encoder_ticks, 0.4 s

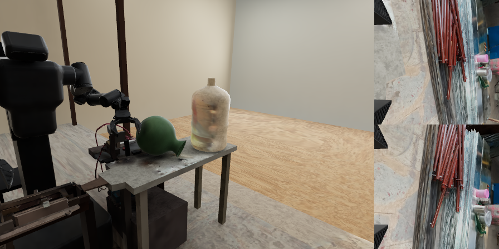R joints 4 -13 -10 -145 -33 83 -11, 474 -234 189, 78 13 -61, 15 -99 -2, 108. L joints 61 10 49 -154 30 37 -32, 273 344 198, 80 -21 -56, -26 -96 -1, 108. Camera 1243 -222 571, -67 69 -27, 72 70 2
2091,1900,1937,400,1668,2987,1924,108,2743,2160,2611,295,2394,2464,1688,108

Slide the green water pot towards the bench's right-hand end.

2084,1888,1926,392,1639,2998,1963,108,2649,2289,2658,326,2510,2636,1732,108
